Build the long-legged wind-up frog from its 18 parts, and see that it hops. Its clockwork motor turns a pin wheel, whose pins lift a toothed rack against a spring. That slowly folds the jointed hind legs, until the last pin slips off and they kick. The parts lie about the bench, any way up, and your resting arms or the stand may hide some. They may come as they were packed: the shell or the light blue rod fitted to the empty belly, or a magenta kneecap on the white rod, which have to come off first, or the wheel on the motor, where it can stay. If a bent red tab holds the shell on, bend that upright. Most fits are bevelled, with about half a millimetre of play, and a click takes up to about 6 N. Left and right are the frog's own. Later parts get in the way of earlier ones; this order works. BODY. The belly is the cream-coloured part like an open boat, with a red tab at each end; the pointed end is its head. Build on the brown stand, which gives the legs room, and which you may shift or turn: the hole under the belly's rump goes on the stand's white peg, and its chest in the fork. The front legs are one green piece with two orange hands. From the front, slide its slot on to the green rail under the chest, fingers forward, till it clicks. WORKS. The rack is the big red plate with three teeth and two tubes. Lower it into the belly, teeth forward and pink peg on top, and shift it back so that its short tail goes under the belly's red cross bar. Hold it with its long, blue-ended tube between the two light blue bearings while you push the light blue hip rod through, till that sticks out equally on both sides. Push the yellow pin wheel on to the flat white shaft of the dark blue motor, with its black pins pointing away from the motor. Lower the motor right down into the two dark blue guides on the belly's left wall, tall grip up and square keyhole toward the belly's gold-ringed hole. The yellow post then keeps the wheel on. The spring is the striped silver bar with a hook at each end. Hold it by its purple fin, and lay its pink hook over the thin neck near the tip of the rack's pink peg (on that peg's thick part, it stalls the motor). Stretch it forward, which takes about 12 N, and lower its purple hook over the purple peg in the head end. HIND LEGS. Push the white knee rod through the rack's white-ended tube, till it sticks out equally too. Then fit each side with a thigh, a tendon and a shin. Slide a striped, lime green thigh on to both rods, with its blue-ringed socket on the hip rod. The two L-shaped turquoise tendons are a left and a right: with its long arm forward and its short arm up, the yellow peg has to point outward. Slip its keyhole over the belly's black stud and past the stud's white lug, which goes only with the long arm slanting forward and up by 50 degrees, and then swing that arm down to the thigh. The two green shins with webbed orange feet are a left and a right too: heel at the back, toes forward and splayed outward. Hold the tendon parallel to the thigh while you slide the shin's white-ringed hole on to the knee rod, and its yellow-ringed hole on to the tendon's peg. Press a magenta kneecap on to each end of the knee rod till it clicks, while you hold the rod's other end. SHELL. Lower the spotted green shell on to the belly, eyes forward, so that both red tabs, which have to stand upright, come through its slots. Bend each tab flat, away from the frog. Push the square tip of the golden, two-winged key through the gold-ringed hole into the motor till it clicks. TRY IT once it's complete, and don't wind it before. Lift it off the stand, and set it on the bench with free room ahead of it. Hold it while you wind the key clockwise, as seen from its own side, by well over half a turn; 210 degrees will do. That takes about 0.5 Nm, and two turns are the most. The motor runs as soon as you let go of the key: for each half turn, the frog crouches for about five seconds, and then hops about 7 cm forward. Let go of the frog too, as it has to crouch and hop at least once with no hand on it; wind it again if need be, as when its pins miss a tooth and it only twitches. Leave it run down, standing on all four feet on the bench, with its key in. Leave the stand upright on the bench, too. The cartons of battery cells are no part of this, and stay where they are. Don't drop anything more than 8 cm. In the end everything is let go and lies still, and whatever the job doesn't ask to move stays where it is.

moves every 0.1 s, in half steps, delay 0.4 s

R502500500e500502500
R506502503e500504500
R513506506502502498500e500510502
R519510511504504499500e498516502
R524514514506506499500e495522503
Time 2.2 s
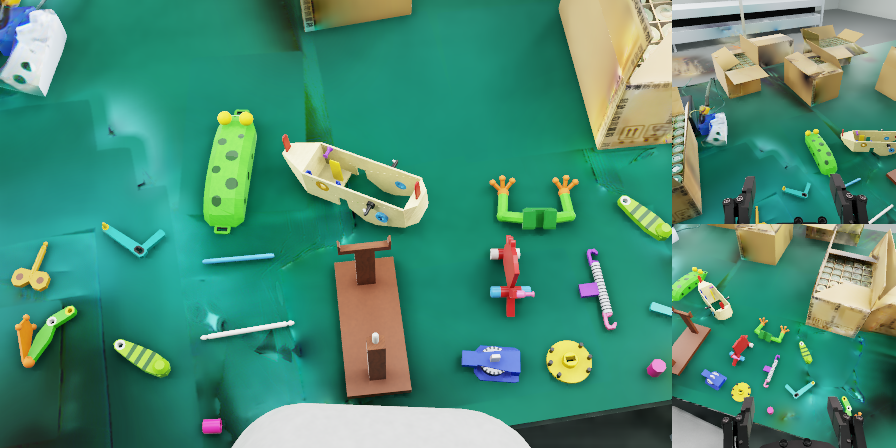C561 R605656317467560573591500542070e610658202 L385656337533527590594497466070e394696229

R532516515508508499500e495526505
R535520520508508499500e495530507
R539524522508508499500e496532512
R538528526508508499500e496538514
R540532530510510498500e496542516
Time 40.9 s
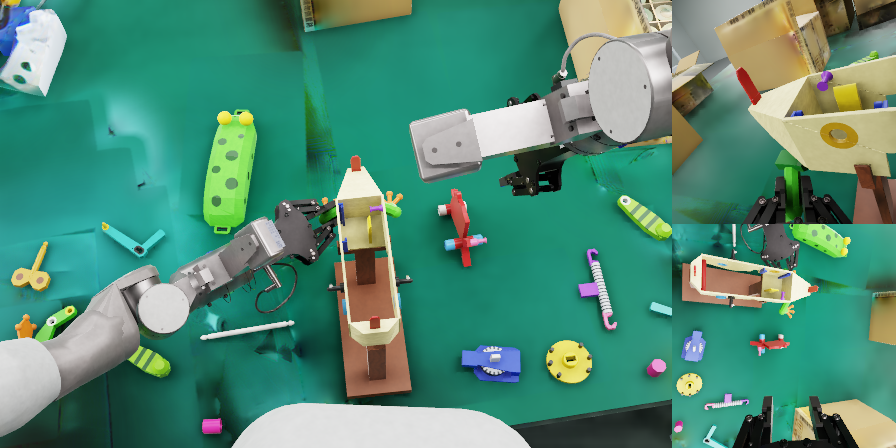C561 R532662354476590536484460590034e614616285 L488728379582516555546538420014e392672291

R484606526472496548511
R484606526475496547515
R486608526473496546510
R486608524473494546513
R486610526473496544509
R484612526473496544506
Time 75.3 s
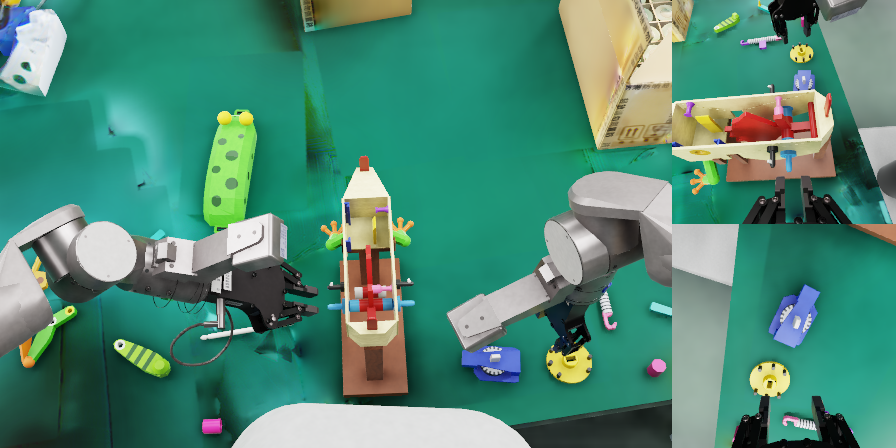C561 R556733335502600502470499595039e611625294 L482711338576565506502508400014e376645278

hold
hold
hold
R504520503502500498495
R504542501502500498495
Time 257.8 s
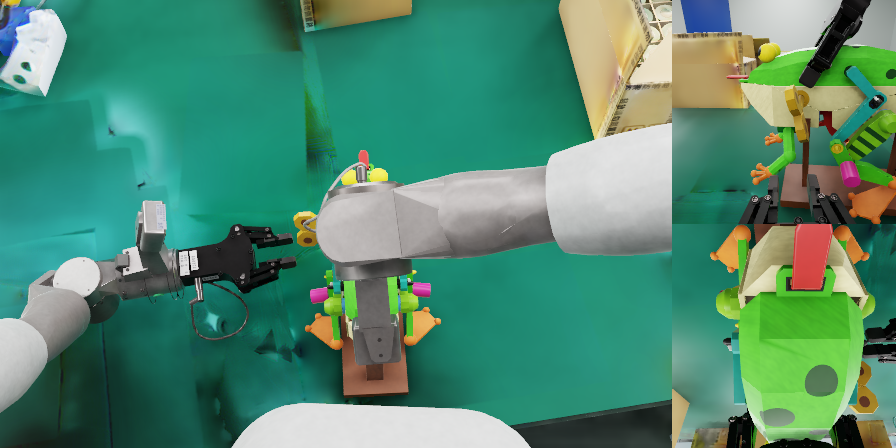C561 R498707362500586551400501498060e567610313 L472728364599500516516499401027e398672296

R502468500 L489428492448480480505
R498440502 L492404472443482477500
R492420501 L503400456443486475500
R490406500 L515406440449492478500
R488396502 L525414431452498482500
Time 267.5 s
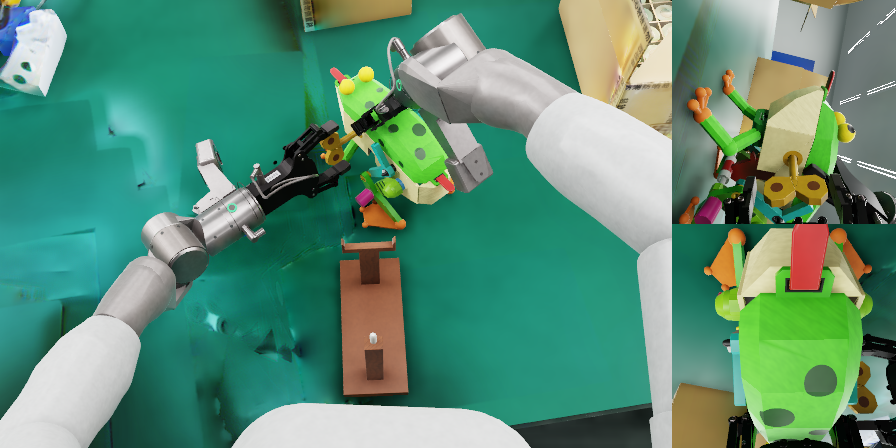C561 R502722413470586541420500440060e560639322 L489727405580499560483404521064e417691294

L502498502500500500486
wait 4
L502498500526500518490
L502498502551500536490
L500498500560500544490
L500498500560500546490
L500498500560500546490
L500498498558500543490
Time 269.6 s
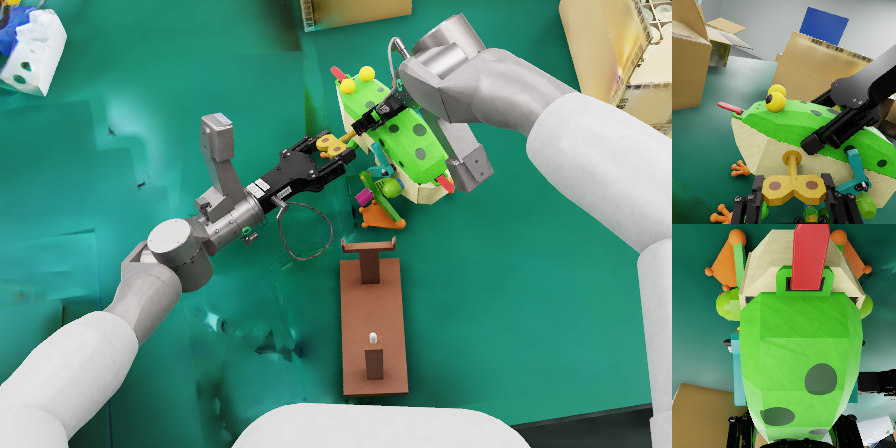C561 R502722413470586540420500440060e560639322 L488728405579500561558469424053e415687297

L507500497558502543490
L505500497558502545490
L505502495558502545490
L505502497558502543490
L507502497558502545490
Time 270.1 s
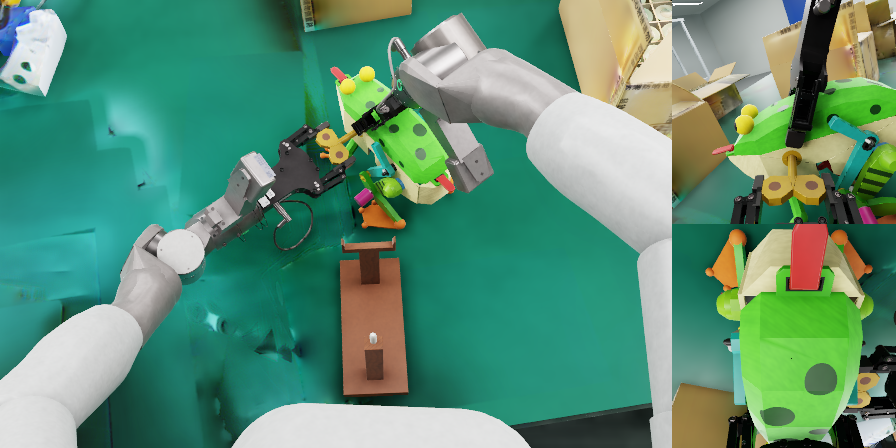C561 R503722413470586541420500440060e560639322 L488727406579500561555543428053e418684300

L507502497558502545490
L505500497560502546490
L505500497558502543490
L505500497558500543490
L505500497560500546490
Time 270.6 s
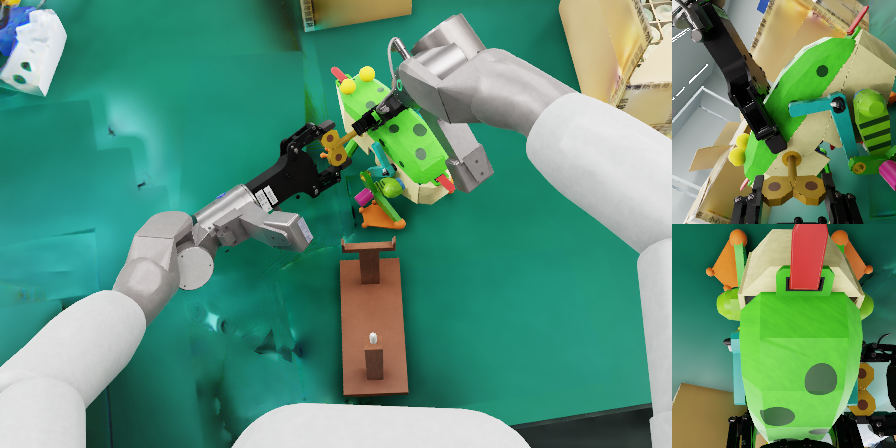C561 R503722413470586541420500440060e560639322 L488727406579499561530587462053e421681303

L505502497558500545490
L505502497558502545490
L505502497533502525490
L505502497509502507490
L503502496
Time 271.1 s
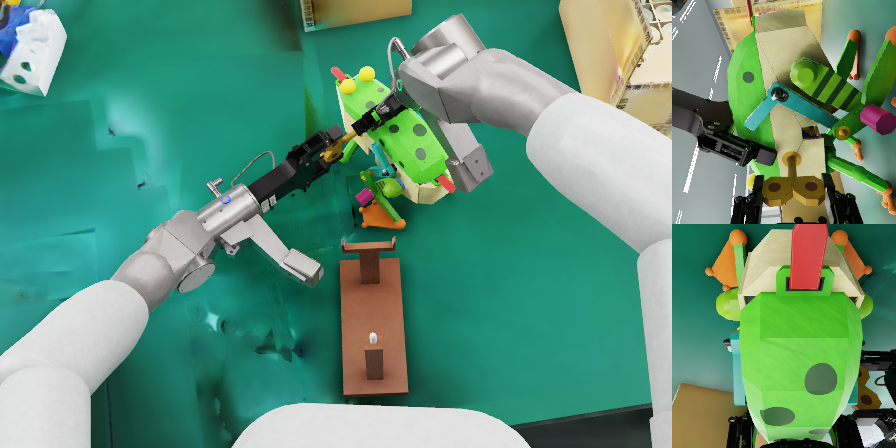C561 R502722413470586541420500440060e560639322 L488727406579499561486597520053e422679306

L503502496
L503502496
L503502496
L503502496
L503502496
L503502496
R500500500500500502514 L503502496498500500517
R500500500500500502512 L502502498498500500517
R502500502502500500509 L500500502500500500513
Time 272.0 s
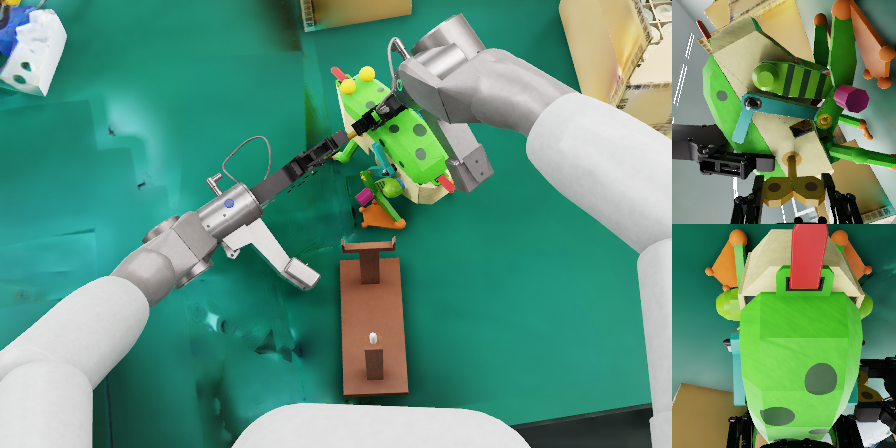C561 R503722413470586541420500440060e560639322 L488727406580499561475591534053e423678306

R506502501 L493500505
R506502501 L496502501
hold
hold
R509480491 L480502487
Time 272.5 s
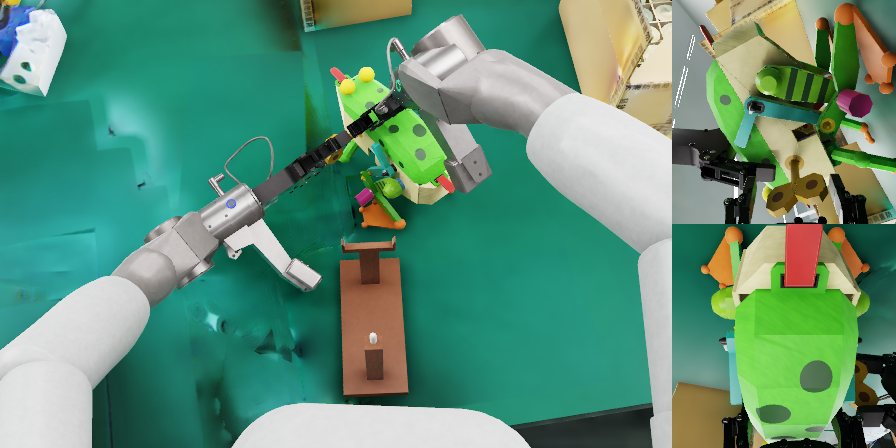C561 R502722413469586541420500440070e560639322 L489727405580499560476591534069e423678306

R517458482 L462502472
R518444478 L450500468
R518444476 L453496466
R518446476 L455496467
R518446476 L455496467
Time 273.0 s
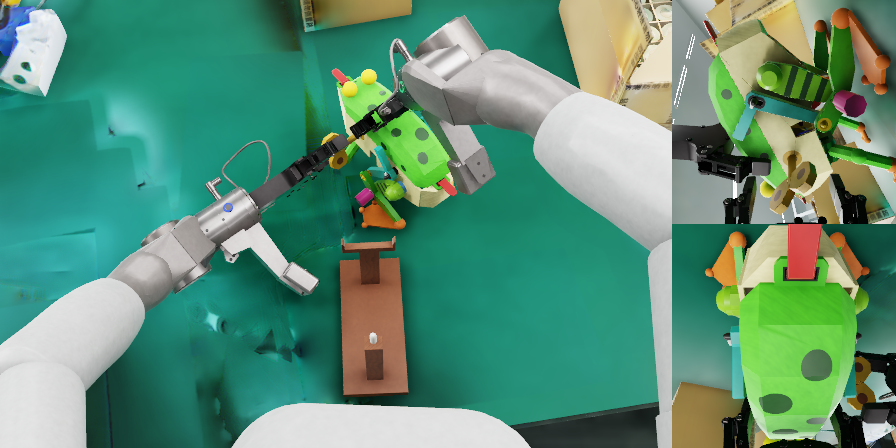C561 R503720412470586541420500440070e563637321 L487727403580499560476591533069e420677306

R516446476 L472496482
R518446476 L491496495
R518444476 L502494500
R518444476 L502496502
R510466485 L500496502
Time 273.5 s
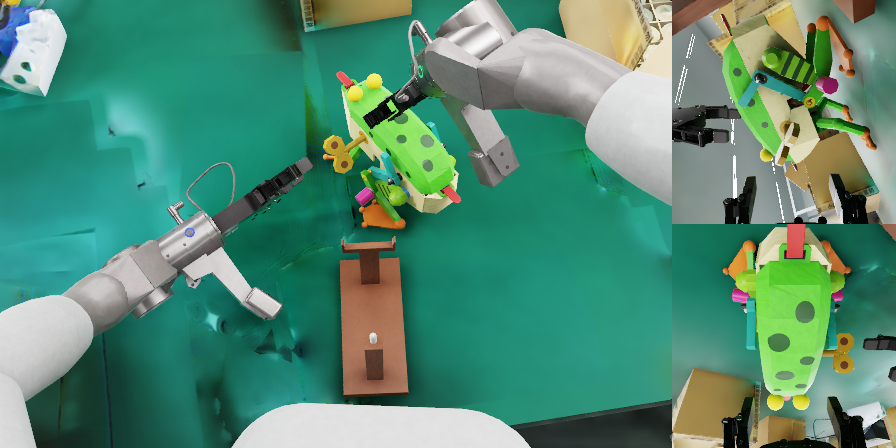C561 R508705405470586541420500440070e574626318 L475728395580500560475591533069e407673302

R503488494 L500496502
hold
hold
hold
hold
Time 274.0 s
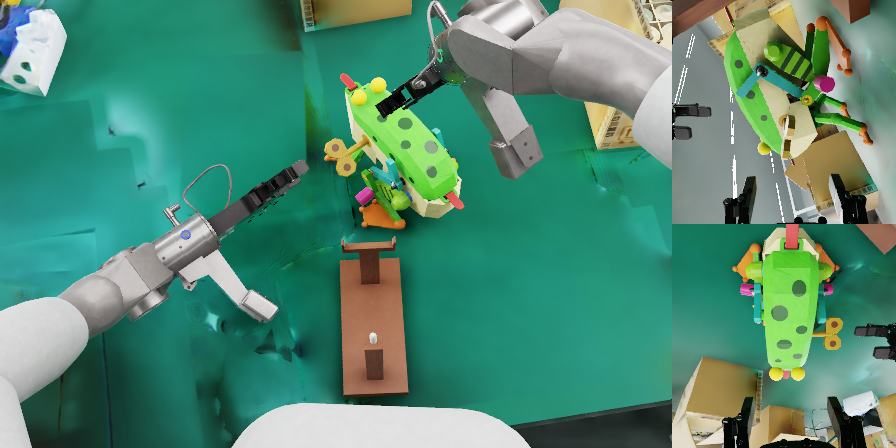C561 R512696401469586541420500440070e580620314 L475728395580499560476591533069e406672302

hold
hold
hold
hold
hold
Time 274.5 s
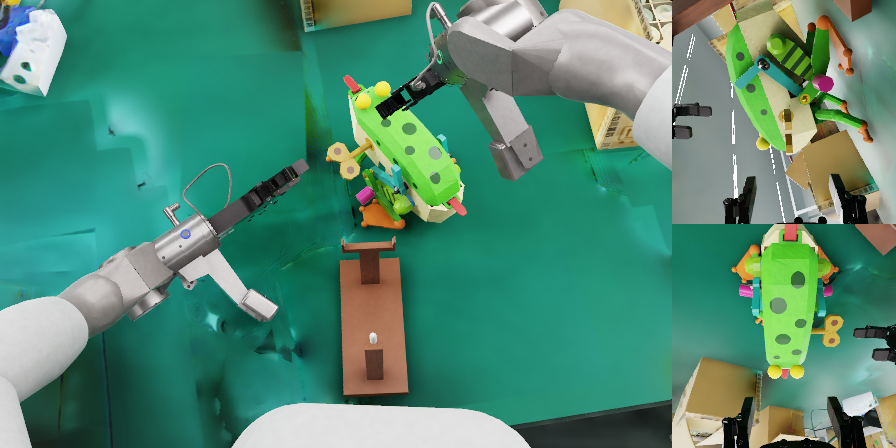C561 R511696401469586541420500440070e580620314 L475727395580499560476591534069e406672302

hold
hold
hold
hold
hold
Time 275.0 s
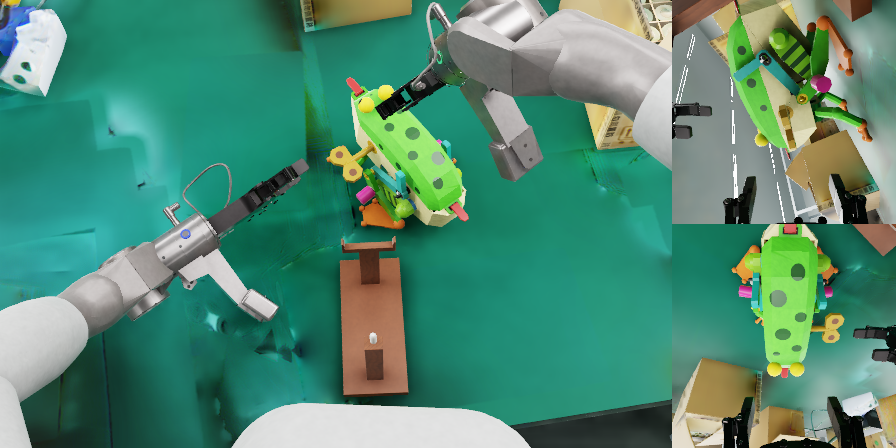C561 R511696401469586541420500440070e580620314 L475727395580499560476591534069e406672302

hold
hold
hold
hold
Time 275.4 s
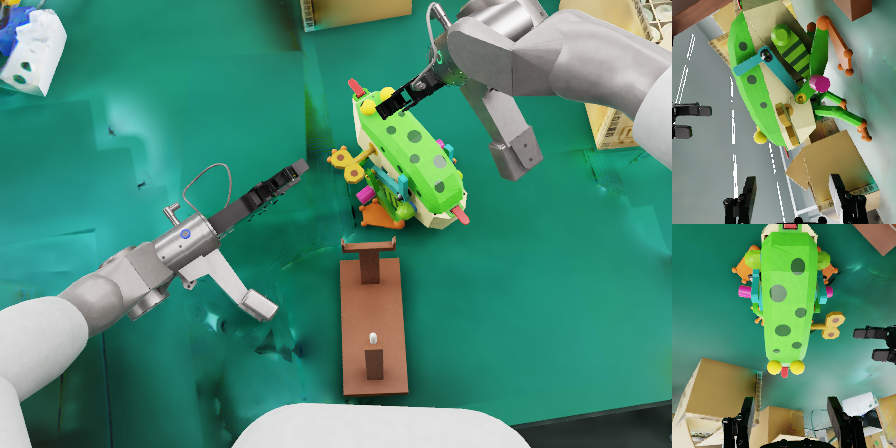C561 R511696401469586541420500440070e580620314 L475727395580499560476591534069e406672302

hold
hold
hold
hold
hold
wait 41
done
